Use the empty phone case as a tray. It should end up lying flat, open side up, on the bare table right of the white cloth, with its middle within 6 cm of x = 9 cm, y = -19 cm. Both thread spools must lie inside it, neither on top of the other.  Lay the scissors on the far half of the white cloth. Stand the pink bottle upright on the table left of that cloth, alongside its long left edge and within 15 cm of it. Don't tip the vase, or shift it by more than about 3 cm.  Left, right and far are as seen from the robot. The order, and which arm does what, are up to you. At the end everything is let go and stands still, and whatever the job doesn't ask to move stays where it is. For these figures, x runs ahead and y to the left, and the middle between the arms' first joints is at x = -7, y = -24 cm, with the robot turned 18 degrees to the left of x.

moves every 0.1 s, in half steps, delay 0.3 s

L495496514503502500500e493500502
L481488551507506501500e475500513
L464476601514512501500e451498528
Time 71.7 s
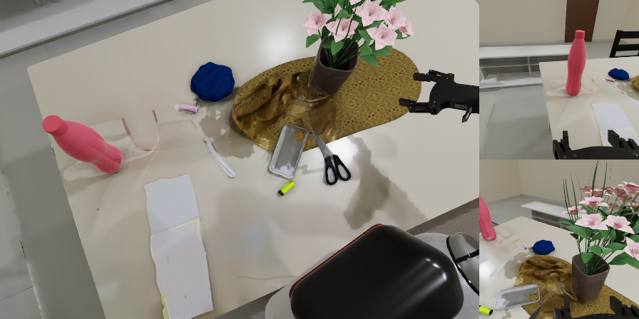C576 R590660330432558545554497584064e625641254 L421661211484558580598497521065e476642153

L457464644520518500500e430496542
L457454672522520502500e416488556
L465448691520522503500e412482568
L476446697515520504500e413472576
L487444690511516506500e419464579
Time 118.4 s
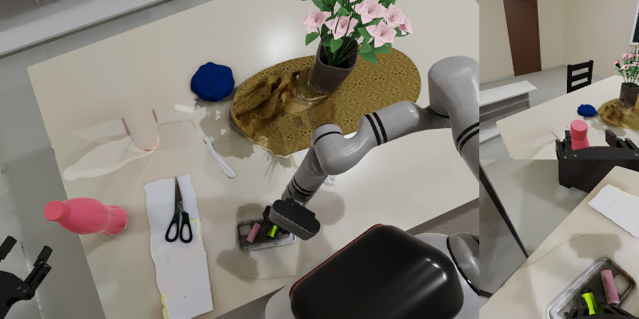C576 R520712256476587457413500549018e587623307 L414634248522538590597500476058e443621159

R498502499500500500512
R498500499500500500509
hold
hold
hold
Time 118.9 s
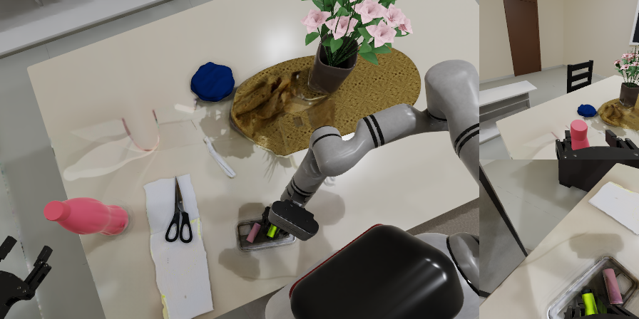C576 R520714256476587457413500549028e587624307 L414634248522538590597500476058e443621159

hold
R502478507
R504454511
R509426517
R514410521
R513422523
R511442519
R507470511
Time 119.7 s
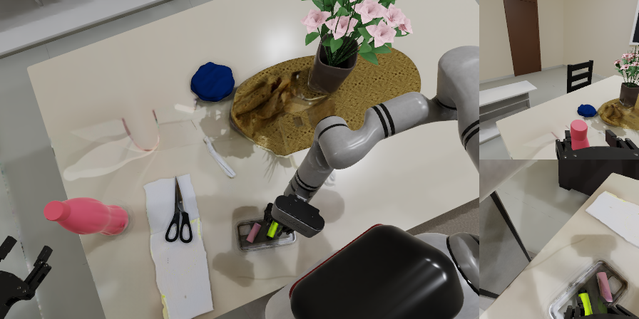C576 R521703257475586456413500549028e589619309 L414634248522538590597500476058e443621159

R502490504
hold
hold
hold
hold
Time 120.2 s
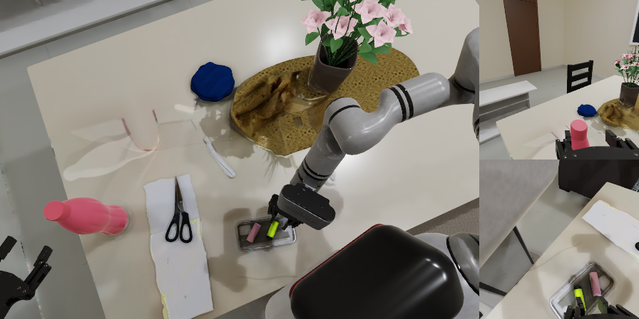C576 R522693260475587457413500549028e591611313 L414634248522538590597500476058e443621159

hold
hold
hold
hold
hold
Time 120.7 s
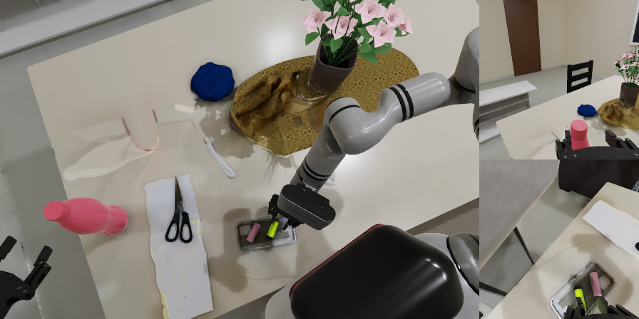C576 R522693260476587457413500549028e591611313 L414634248522538590597500476058e443621159

hold
hold
hold
hold
hold
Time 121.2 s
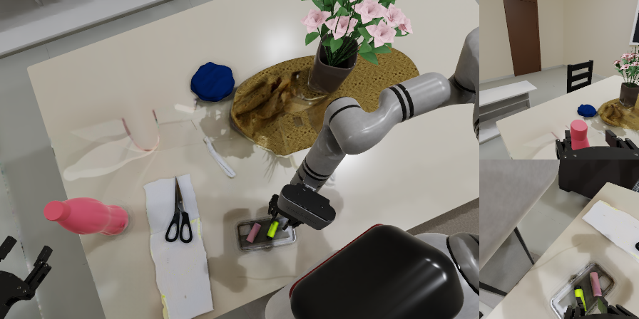C576 R522693260476587457413500549028e591611313 L414634248522538590597500476058e443621159

done
